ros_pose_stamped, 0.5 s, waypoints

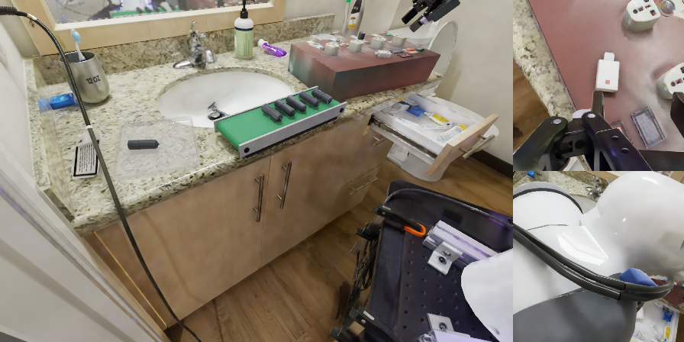R 593 283 179, -18 52 -83, 89 44 9, 55. Camera -309 314 354, 65 30 -70, 45 -89 4
pose: {position: {x: 0.5935, y: 0.2830, z: 0.1789}, orientation: {x: -0.494, y: -0.820, z: -0.187, w: 0.220}}
gripper: {position: 0.0553}

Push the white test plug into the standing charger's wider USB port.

pose: {position: {x: 0.5793, y: 0.2752, z: 0.1431}, orientation: {x: -0.511, y: -0.749, z: -0.235, w: 0.352}}
gripper: {position: 0.0554}
